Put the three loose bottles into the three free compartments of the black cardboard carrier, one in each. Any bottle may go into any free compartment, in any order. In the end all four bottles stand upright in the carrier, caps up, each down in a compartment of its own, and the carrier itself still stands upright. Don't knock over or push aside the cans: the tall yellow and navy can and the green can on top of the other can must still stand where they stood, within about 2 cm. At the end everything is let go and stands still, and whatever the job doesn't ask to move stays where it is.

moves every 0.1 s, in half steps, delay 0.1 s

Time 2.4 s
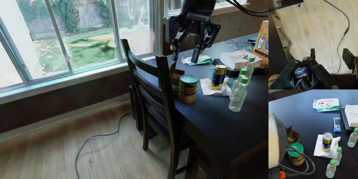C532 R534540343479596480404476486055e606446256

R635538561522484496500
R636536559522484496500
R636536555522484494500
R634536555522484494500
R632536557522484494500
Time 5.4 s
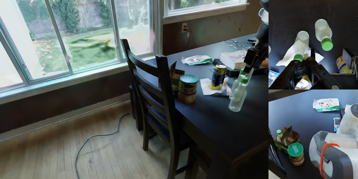C532 R611570380493599512412500453055e608445270

hold
R498510502
R496520502
R494540503
R492556503
R492564501
R494564501
R498552500
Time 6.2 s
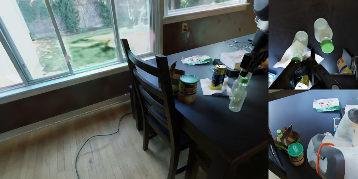C532 R609576381493599512412500453055e607445275

R500542500
R500530500
R500520500
R500514498
R500508498
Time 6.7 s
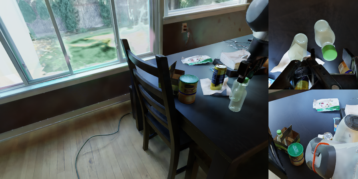C532 R609582381493599512412500453055e605446281

R500506498
R500504498
R500504498500500500460
R500504498500500500460
R500504498500500500460
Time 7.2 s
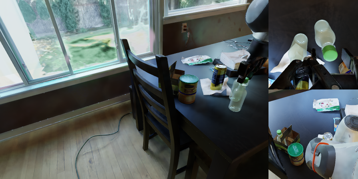C532 R609582381493599512412500453047e605446282

R500504496500500500460
R500502496500500500469
R500502496500500500475
R500502496500500500475
R500502496500500500475
R500502496
R500502496
R500502496
R500502496
R500488496
R500474496
R500434496
R500394496
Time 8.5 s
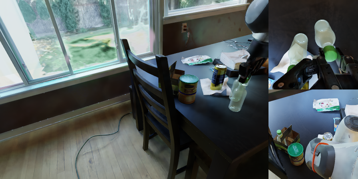C532 R609583381494599512412500453026e605446281

R500350496
R504318496
R504304498
R504302498500502498490
R485316515500498496490
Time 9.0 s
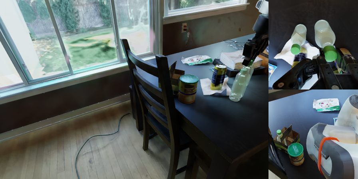C532 R607561382491599513413498451026e609445268

R469330531499494494490
R442368560497488494490
R419400580495484492490
R399438600495482494490
R391466613493478495490
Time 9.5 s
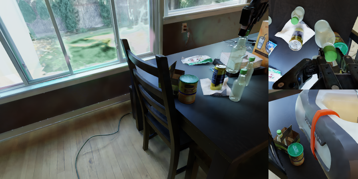C532 R597536390490598515417500444026e609446263

R389484619491476495490
R390490623491474495490
R390488625493474495490
R390484625493474495490
R388482626494474497490
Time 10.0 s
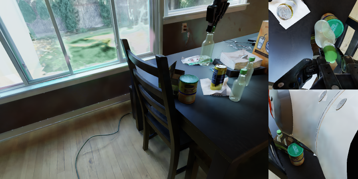C532 R575535409489599513427501431026e599447284

R388482626494472497490
R390482625496474496490
R391482623496474496490
R404484610496478496490
R417482599496480496490
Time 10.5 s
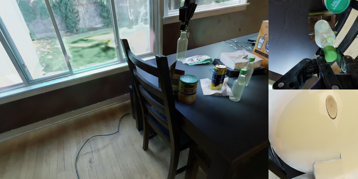C532 R553535429488599510440501420026e588455305

R443482576496486498490
R461480556496490498490
R483478536496494498490
R496476520
R505474512
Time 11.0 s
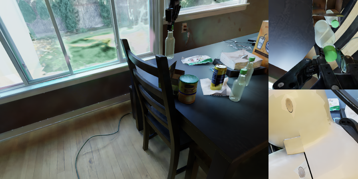C532 R543536440488599509447502415026e582465317

R509476505
R510476503
R508480503
R506486501
R502494502
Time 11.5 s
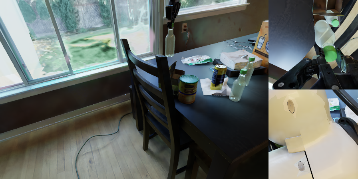C532 R543534441488599508448501415026e581466319

hold
R498504500
R498504498
hold
hold
